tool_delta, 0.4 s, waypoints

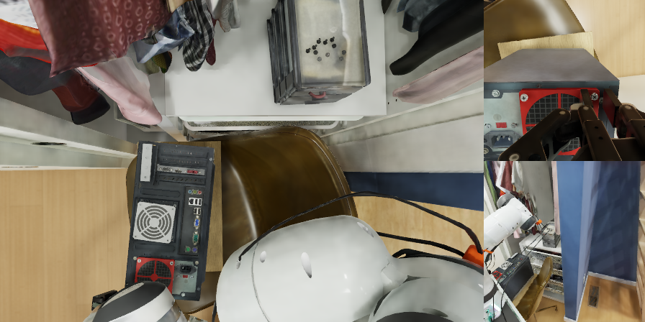R -170 816 -274, 1 100 -1, -100 1 10, 21. Camera 731, 8 100 2, 100 -8 0

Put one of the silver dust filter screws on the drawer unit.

R500501500500500500480
